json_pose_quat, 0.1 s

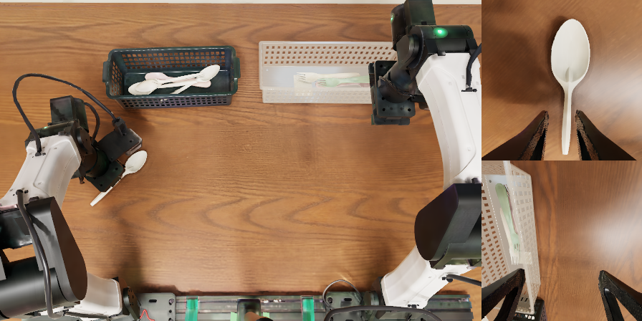R 383 -247 177, 13 0 -99, -99 2 -13, 69. L 287 299 42, 12 -10 -99, -68 -74 -1, 27. Camera 25 31 888, 32 -1 -95, 0 -100 1
{"right": {"position": [0.383, -0.247, 0.177], "rotation": [0.048, -0.699, 0.712, -0.047], "gripper": 0.069}, "left": {"position": [0.287, 0.299, 0.042], "rotation": [0.022, 0.929, -0.363, 0.074], "gripper": 0.027}}

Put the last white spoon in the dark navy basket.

{"right": {"gripper": 0.070}, "left": {"position": [0.285, 0.296, 0.015], "rotation": [0.034, 0.927, -0.370, 0.058]}}
